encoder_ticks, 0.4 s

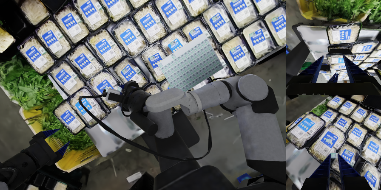R joints -61 -40 53 -113 -43 73 -54, 439 4 186, 49 39 -78, 65 -76 3, 24. L joints -51 77 -34 -80 101 87 -17, 401 327 216, 1 -29 -96, 100 4 0, 70. Camera 428 -110 828, -10 7 -99, -54 -84 0
1356,1589,2647,763,1560,2875,1437,24,1472,2922,1659,1134,3199,3040,1859,70

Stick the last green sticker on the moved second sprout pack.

1305,1665,2668,874,1505,2807,1319,14,1472,2922,1659,1134,3199,3040,1859,70
